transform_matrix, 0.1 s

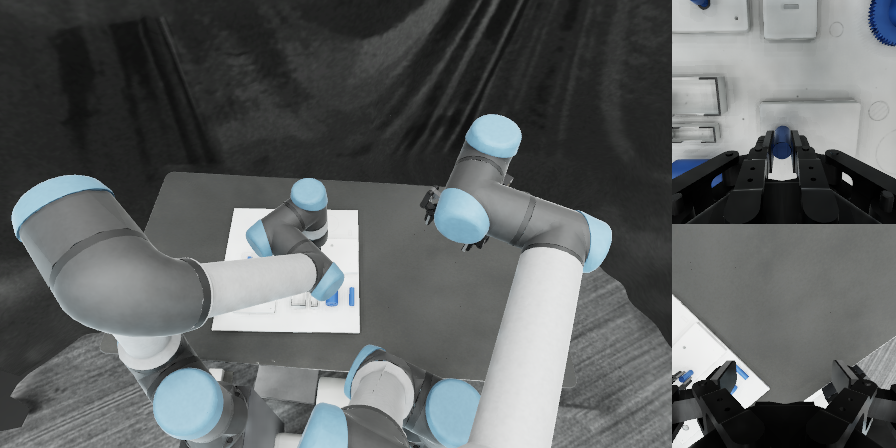R 332 -250 311, 1 1 -100, -66 -75 -1, 85. L 399 45 60, 0 0 -100, 100 2 0, 15. Camera -114 -31 1032, 54 2 -84, 4 -100 0
right matrix: 0.751 -0.660 0.012 0.332 -0.660 -0.751 0.009 -0.250 0.003 -0.015 -1.000 0.311; gripper: 0.085
left matrix: -0.017 1.000 -0.001 0.399 1.000 0.017 0.000 0.045 0.000 -0.001 -1.000 0.060; gripper: 0.015

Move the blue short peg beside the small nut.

left matrix: -0.016 1.000 -0.006 0.395 1.000 0.017 0.001 0.049 0.001 -0.006 -1.000 0.093; gripper: 0.000
